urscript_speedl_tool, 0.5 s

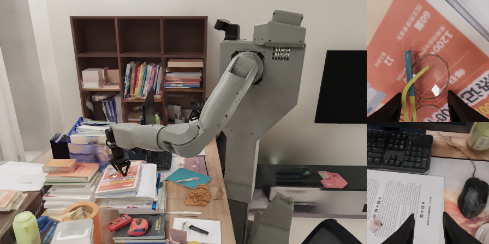R 58 670 1911, -73 68 -10, -14 0 99, 32. L -303 689 1169, 7 100 6, 65 0 -76, 51. Camera 849, 0 34 94, 100 0 0

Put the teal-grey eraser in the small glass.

speedl(in_tool([0.000, 0.000, 0.000, 0.00, 0.00, 0.00]), a=5) # right
rq_move(162) # right
speedl(in_tool([0.016, 0.003, -0.062, -0.01, 0.02, 0.01]), a=5) # left
rq_move(68) # left
